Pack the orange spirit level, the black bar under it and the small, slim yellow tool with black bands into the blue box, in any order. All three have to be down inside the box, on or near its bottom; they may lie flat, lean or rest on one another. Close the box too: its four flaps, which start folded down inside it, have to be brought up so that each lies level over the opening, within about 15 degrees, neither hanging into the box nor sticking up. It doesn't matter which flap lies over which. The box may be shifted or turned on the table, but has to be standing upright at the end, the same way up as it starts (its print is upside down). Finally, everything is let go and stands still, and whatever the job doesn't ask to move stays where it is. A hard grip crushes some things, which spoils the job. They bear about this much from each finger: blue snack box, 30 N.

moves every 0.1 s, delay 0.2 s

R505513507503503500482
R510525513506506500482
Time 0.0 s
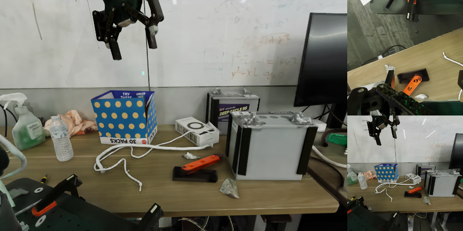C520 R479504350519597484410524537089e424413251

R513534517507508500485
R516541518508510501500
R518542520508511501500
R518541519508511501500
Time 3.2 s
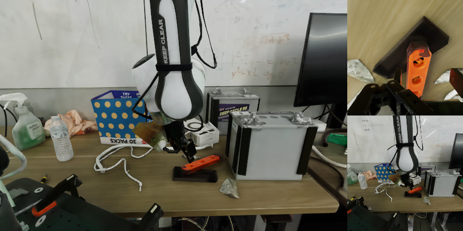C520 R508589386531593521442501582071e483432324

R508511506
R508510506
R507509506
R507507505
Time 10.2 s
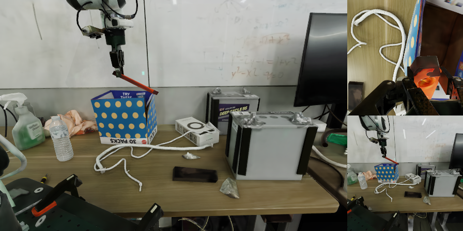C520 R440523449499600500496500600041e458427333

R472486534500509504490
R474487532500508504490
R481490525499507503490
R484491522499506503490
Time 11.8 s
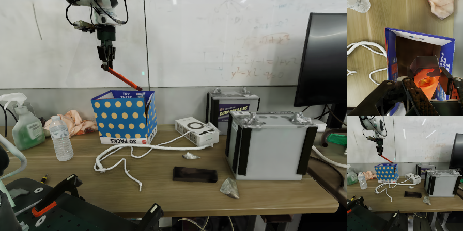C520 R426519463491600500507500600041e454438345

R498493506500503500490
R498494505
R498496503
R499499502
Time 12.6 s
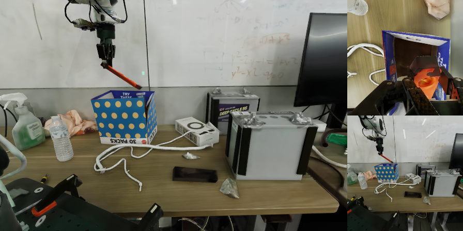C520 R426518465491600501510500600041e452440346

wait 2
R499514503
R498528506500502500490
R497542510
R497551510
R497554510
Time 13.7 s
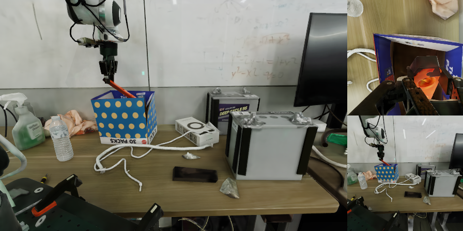C520 R424538466489599498512503599041e453447351

R509549501503497497490
R510549501503496496490
R509550501503496495490
R508550502503496495490
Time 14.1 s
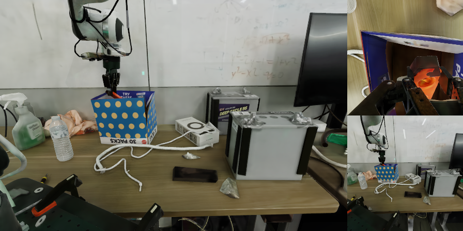C520 R426553466490599497512504599041e453452353

R503548503504497494490
R500544504504498494490
R498535505503498495490
R497528504503499496490
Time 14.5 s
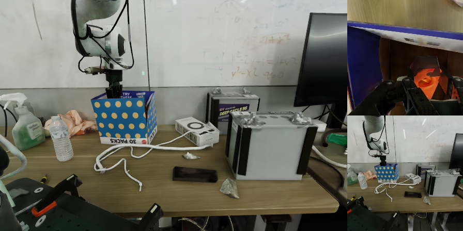C520 R428567465493600497511504599041e452458356

R497522505503499496490
R499519506504499497490
R499517506504499497490
R499515506504499497490
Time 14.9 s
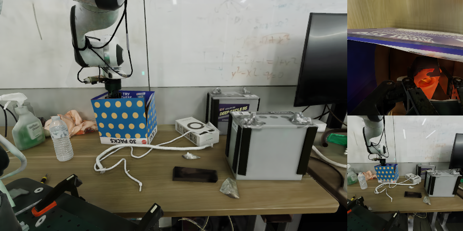C520 R427575464496600496511504599041e451461357

R500513506504499498490
R499512506504499498490
R499512506503499498490
R500512505503499498490
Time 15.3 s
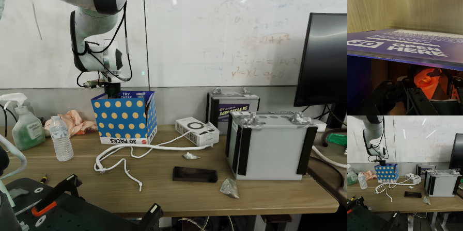C520 R426578464496600497511504599041e450463358

R500510506503499498490
R500507506504499498514
R500505506504499498512
R501503505503499498512
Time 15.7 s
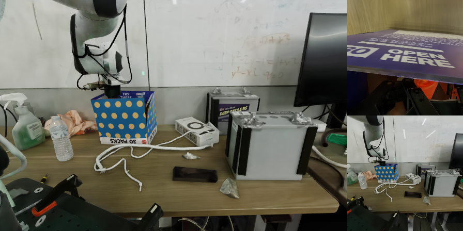C520 R426581464496600497511504599041e450465358

R501503505503499498505
R501503504503499498500
R500503503503499498500
R499503501
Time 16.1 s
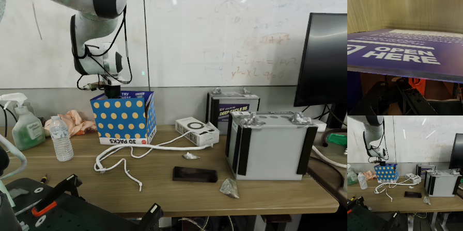C520 R426581465497600498511502599053e449465359

R499503500
R500501498
R501500498
R501499498
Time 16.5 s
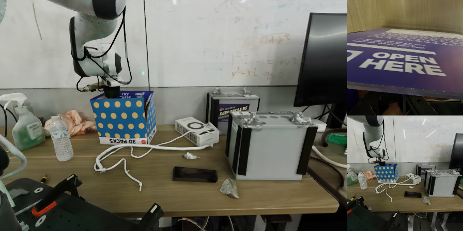C520 R426582466498600500510500599053e449465359

R501499498
R501498498
R501498498
R501498498
R501498498
R501498499
R501498499
R501498499
R501498499
R500499499
R500499499
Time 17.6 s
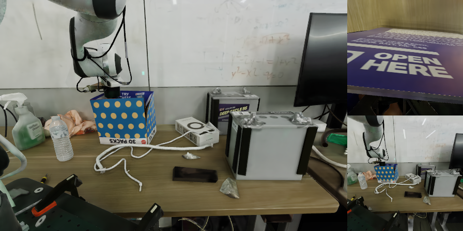C520 R426582466499600500510500599053e449465359

hold
hold
hold
hold
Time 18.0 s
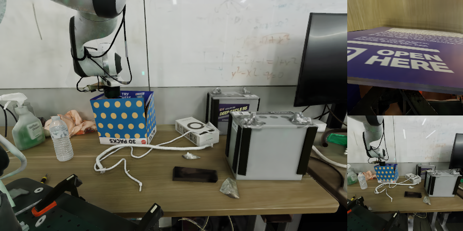C520 R426581465499600500510500599053e449463358

R500477498
R500453496
R500431495499500501515
R498417493498500501515
R499413488497499501533
R500414486497496502523
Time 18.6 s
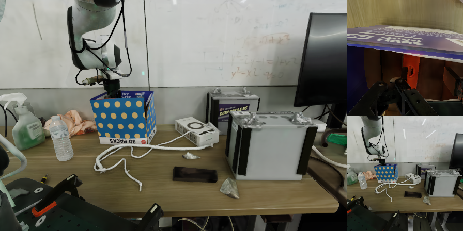C520 R427563467500600503511497599067e449455355

R506433478496488504521
R513451472496481505513
R519472468496476506500
R522485467496473507500
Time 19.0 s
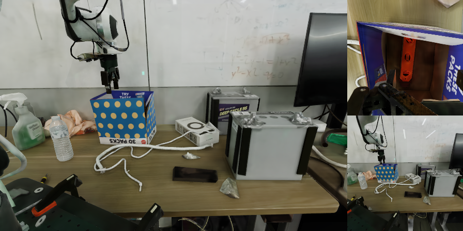C520 R429542464498600502501498600089e452443348

R522490466496471507500
R520490467496469508500
R519489467496469508500
R518487467496469508500
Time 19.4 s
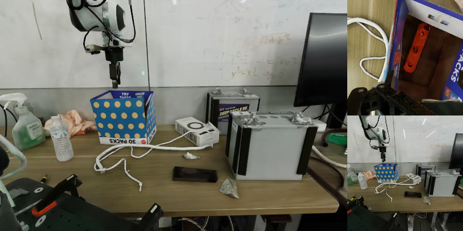C520 R438540455494600498475500597089e458437342

R518487467496469507500
R518487468496469507500
R518488469496469507500
R518490470495469507500
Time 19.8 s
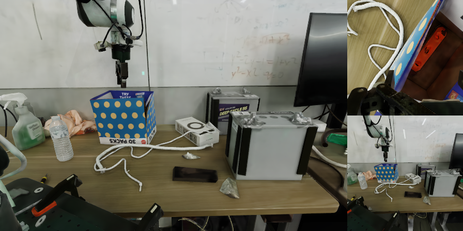C520 R444538448491599494451501587089e462433338

R518492471495469507500
R518494472494469507500
R518496473494469507500
R518497475494469507500
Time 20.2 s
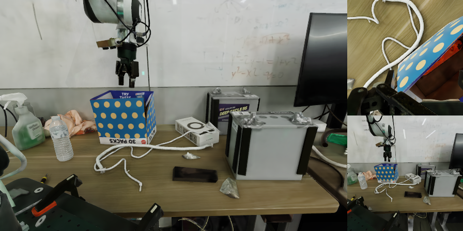C520 R452538438490598485426502567089e466431335

R519500476495469506500
R520502477495469505500
R521505477495469504500
R522506478494469503500
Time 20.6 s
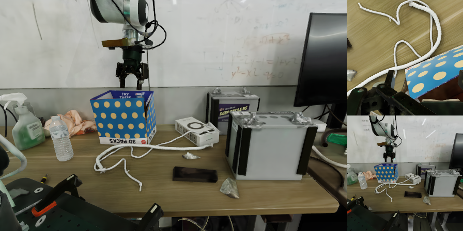C520 R457540431490597478411501546089e468431333

R522509479494469503500
R522511481494469503500
R521514482494469503500
R521517482494469502500
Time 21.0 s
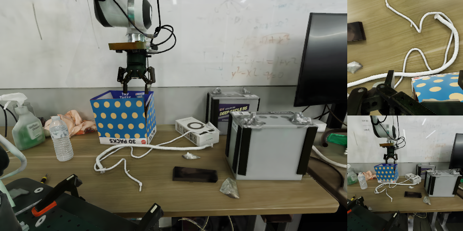C520 R464543422496595470402502519089e470431332

R521519483494469502500
R521520483494469502500
R522521484494469502500
R522521485494469501500
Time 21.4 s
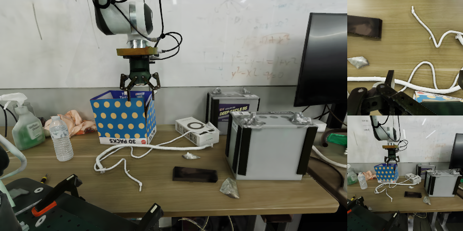C520 R470549415506593465400502490089e471431332

R522522486495469501500
R522523488495469501500
R522524489496469501500
R522524489497469500500
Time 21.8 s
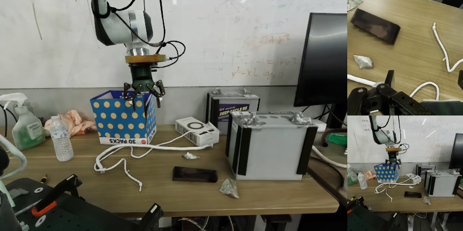C520 R477556406519590461409501459089e472431332

R522523489497469500500
R523522488497469499500
R523520488497469499500
R524518488498469498500
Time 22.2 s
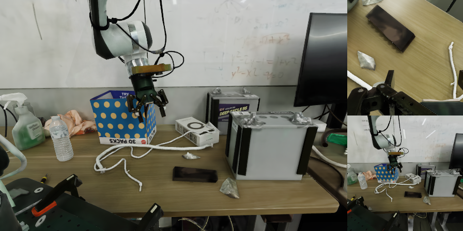C520 R484564400531588464424500434089e473431331

R524517488498469498500
R523516487498469497500
R524518487499469497500
R524521488499469497500
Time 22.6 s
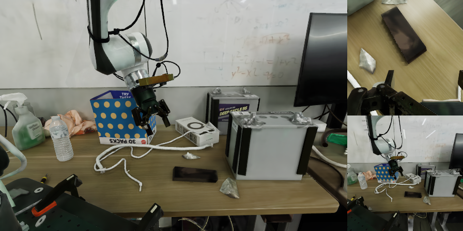C520 R490571394542586470443499418089e474431330

R524525489499471497500
R524528491499473498500
R522532496500478498500
R518533501500483499500
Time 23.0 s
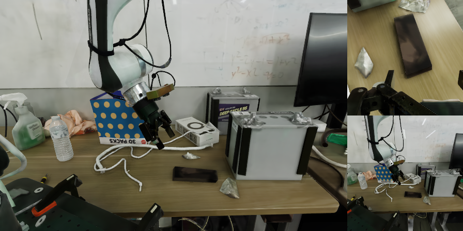C520 R497579387553583482468499405089e475430329

R513533506501488500500
R508530510501491500500
R505527513502494501500
R503524515502496501500
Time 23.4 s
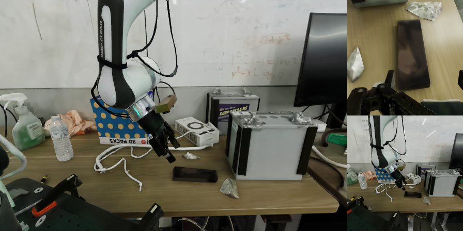C520 R503587382557582488482498402089e477433330

R503521517502497500500
R503519519502498500500
R503518520503498500500
R503517520503498500500
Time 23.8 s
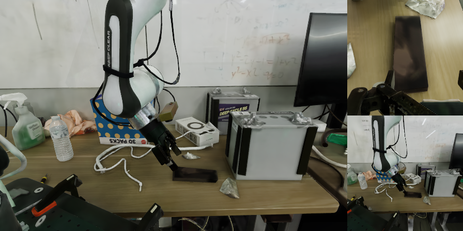C520 R504592380557582489484497401089e479436331

R503517519503498500500
R503518518502498501500
R502515519502498501500
R501512520503498501500
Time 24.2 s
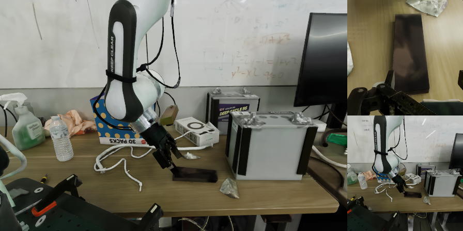C520 R505594380557581489485497401089e480438333

R501510521503498500500
R501508520503499500500
R501508520
R501507520
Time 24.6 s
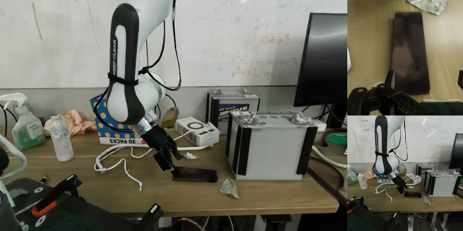C520 R505596380557582490485498401089e481439333

R500507517
R500506512
R500504506
R501502502
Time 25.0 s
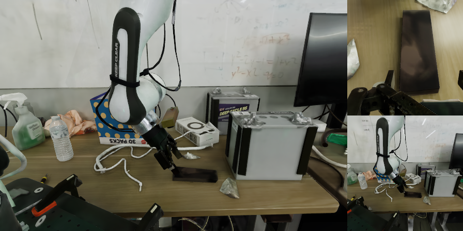C520 R505597384557582492486500401089e481440335

hold
R500498498
R500497498
R499497498
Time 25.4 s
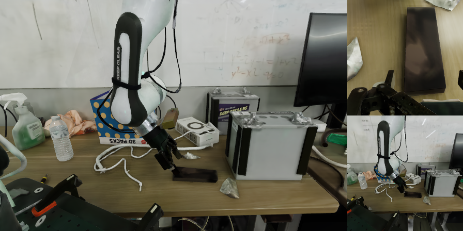C520 R505598385557582492486500401089e482442336

R500497498
R500497498
R500497498
R500497498
R500497498
R501510500
R503523502
R503527501
R502529502
R500524503
R499518505
R499512505
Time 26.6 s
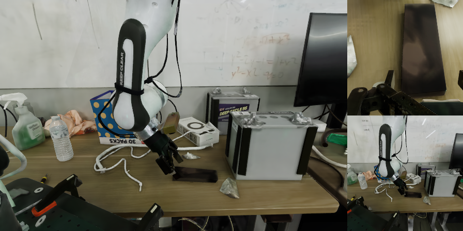C520 R506603384557582492486500401089e483445337

R499509504
R500508504500499500460
R500508504500499500460
R500508504500499500460
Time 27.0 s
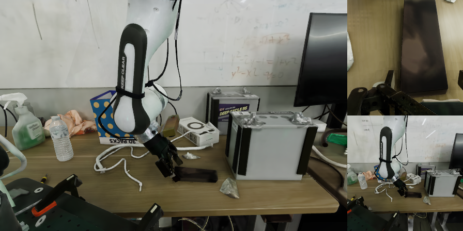C520 R506604384557582492486500401086e483446338

R500508503500500500460
R500508503500500500460
R500508503500500500460
R500508503499500500460
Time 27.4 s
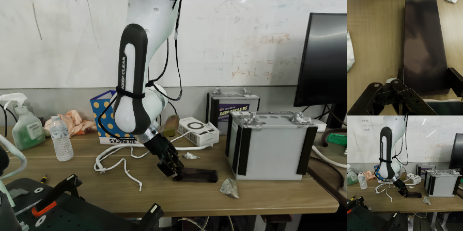C520 R506604384557582492487500401064e483446338

R500508503
R500508503
R500508503
R500508503
R497484502500501501490
R495460501500502501490
R489437507500507504490
R484418511500511507490
R487431508499508506490
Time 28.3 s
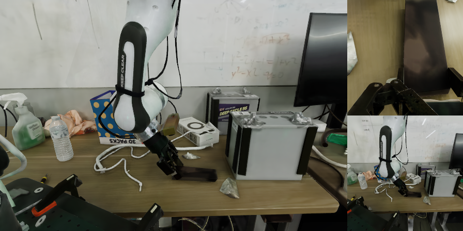C520 R504600385555583492484501401064e481442336

R485432512500511508490
R481436513501515511490
R476434519502519514490
R475429526503520514490
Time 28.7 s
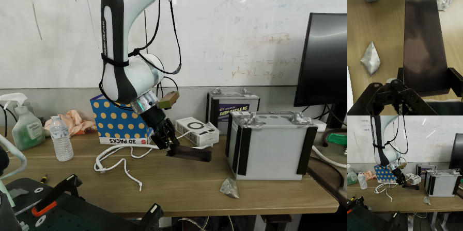C520 R499580392547587487471502404064e475431328

R476425530503521513490
R476424530503521513490
R475425530504521513490
R474426529504521514490
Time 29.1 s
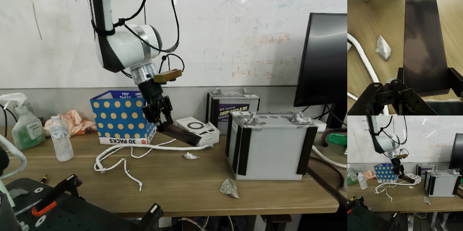C520 R492561403531594486450504414064e471423322

R473426529505521514490
R472426529506521514490
R471427530507521513490
R470428531507522513490
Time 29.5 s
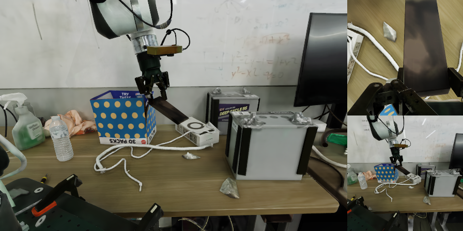C520 R484540414516598490431504428064e466418317

R469436531508522512490
R468442532508522511490
R468453531508521510490
R468462529507520510490
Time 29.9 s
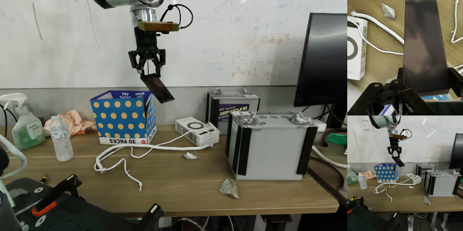C520 R477522426505600501416505445064e462416314

R473473522505515508490
R472479525506515508490
R471482530508516507490
R476486524506512506490
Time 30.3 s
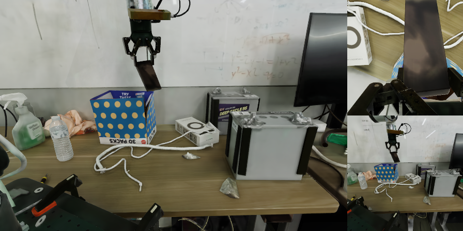C520 R470513435500600509408504462064e460415314

R474490528506512506490
R472493532507513507490
R470498539509515507490
R469502543510516506490
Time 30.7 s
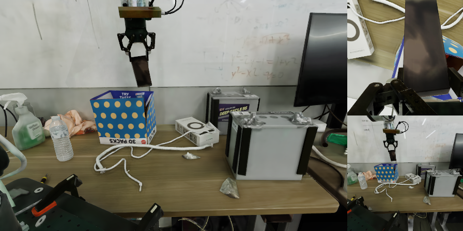C520 R464510442500598517403504475064e459416315

R470509544510516505490
R471513545509516503490
R473515543508514503490
R480512534506511502490
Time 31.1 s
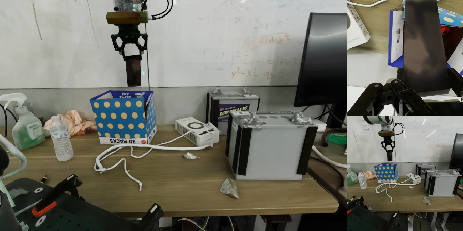C520 R455511454500596529400502492064e459418320

R484511530505509502490
R489510526504508501490
R491509524504507501490
R491508522503506501490
